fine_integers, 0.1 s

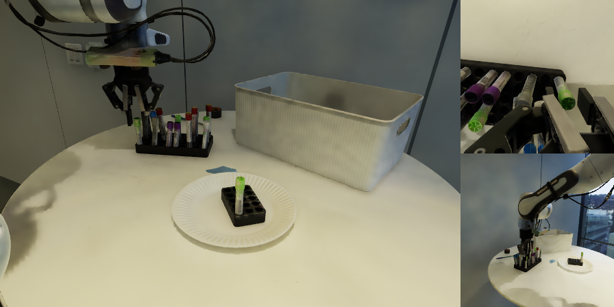R 513 121 84, 0 0 -100, -39 92 0, 30. Camera -57 -355 346, 83 34 -44, 39 -92 3
51300,12055,8408,6268,-30740,-58,3032

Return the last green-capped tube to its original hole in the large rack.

51301,12054,8408,6355,-30722,-58,2966
